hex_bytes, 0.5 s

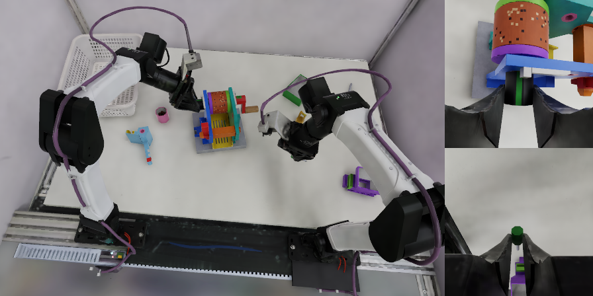R 219 689 337, -29 95 7, 25 0 97, 13. L -68 676 503, 85 53 -1, 18 -29 -94, 32. Camera 829, 1 89 46, 100 -1 0

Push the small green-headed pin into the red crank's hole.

AEFAC365B743BCD91BFFF800800800800800800FFF
